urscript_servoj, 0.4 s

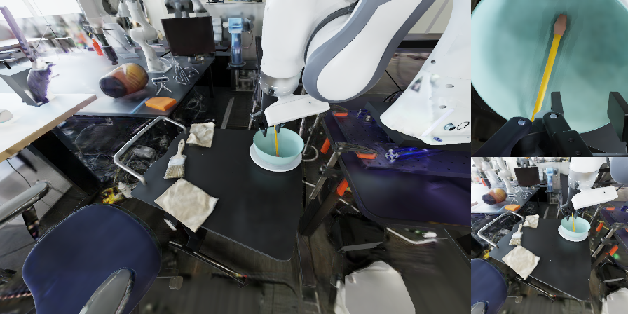R joints 63 32 -42 -151 32 166 60, 383 13 119, -3 -27 -96, 92 36 -13, 40. Camera 430 471 437, 11 -71 -70, -99 -14 -2
servoj([1.1053, 0.5618, -0.7361, -2.6398, 0.5627, 2.9053, 1.0415])
rq_move(139)

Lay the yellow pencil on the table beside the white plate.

servoj([1.2481, 0.6108, -0.7974, -2.7109, 0.6295, 2.9611, 1.2465])
